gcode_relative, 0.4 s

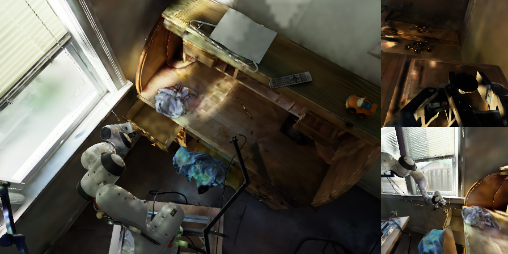R 558 323 72, 36 -13 -92, 34 94 0, 32. Camera 88 -115 1666, 32 3 -95, 10 -99 0

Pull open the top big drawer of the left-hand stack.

G91 G1 X-51.7 Y28.1 Z0.2 A2.6 B2.7 C0.0 S0.0
